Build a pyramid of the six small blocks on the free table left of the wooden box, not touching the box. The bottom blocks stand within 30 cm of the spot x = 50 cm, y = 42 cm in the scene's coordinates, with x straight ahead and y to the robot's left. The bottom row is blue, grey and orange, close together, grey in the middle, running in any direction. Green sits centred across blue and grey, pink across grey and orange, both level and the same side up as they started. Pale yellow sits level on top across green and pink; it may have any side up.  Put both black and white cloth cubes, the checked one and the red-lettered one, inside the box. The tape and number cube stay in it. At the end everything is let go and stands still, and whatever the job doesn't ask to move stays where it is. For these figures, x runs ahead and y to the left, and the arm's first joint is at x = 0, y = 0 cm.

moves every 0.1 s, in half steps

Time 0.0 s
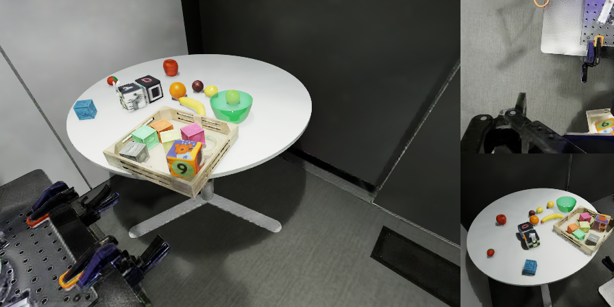C541 R462500298502596472421518559088e357442259

R484514521500500500493
R468528543500500500493
R456538561500500500495
R446544575503504499500
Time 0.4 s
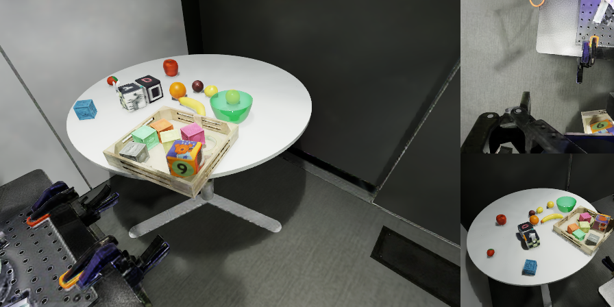C541 R459503303501596471421518558081e357442259

R444546578506508496500
R446546575506512496500
R445546572507512494500
R442546573509514495500
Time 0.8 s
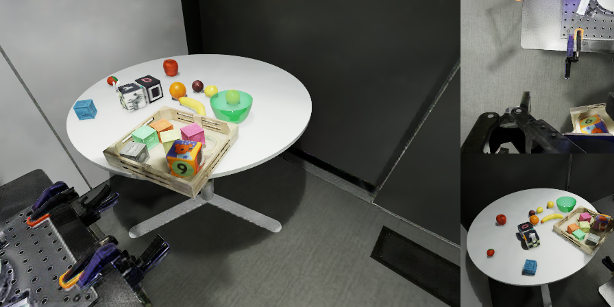C541 R452509314500596472423518561080e356442260

R443544571509512495500
R442544573509514495500
R442544573509514495500
R443542571509514495500
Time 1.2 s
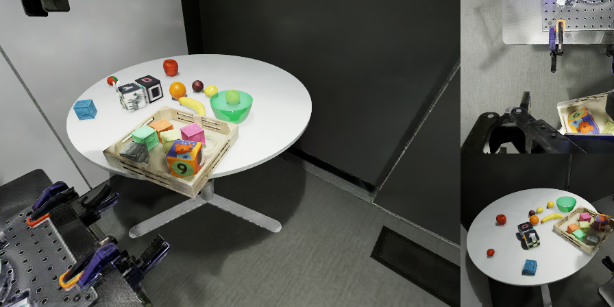C541 R444516324499597475427517566080e356442260

R443544571509512495500
R442544573508514497500
R445544572506514496500
R444546574506514496500
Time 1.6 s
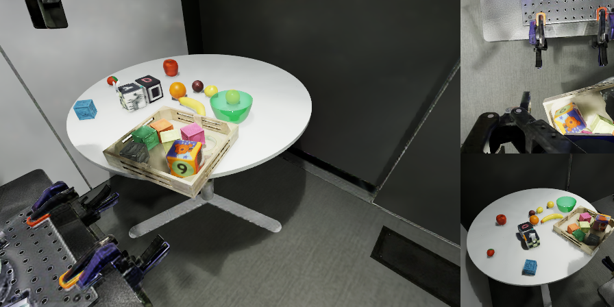C541 R436521334500597477430516570080e356441261

R445546576505514498500
R446546575507514499500
R446546575507514499500
R446546575507514499500
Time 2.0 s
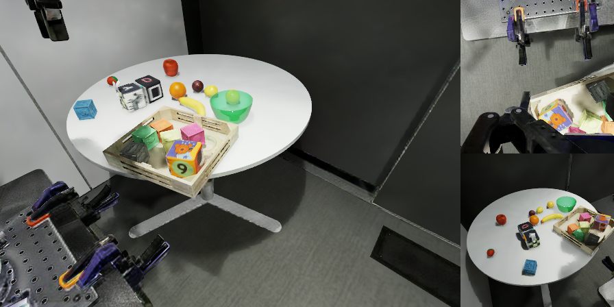C541 R429527345499598480434515574080e358440264

R446544573505514498500
R444546574505514498500
R443546576505514498500
R444546574504514500500
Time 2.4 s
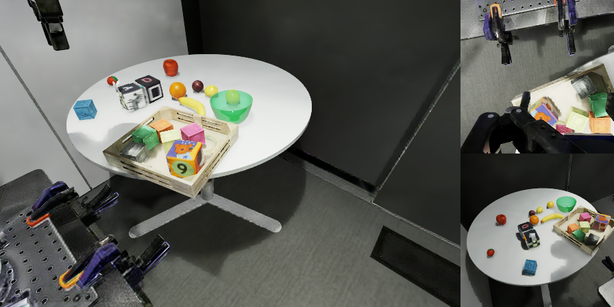C541 R421533355500598482438514577080e360439267

R444546574506514501500
R445546576506514501500
R446544575506514501500
R444542578504514500500
